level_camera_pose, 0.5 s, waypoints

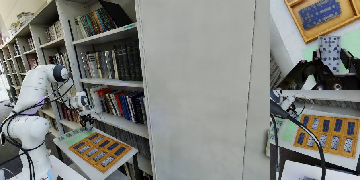R -497 613 1191, 10 98 -18, -90 1 -44, 42. Camera 643, -3 25 97, 99 12 0
R376653548510598482410501456042

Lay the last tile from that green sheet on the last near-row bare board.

R371652522495598479403500523030
